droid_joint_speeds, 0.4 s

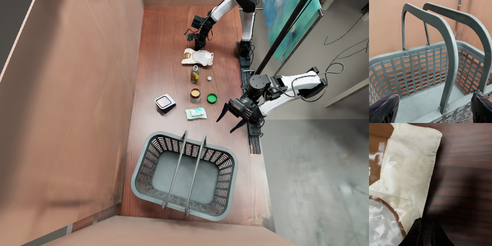R joints -19 102 51 -24 -15 -15, 338 -313 23, 34 17 -93, 0 -98 -18, 7. L joints 17 48 59 -21 -31 -6, 258 413 406, 66 73 -16, 74 -67 0, 59. Camera 411 651 1072, 1 -35 -94, -100 0 -1

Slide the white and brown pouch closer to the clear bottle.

[0.18, -0.04, -0.04, 0.03, 0.05, 0.17, 0.94, 0.00, 0.00, 0.00, 0.00, 0.00, 0.00, 0.40]
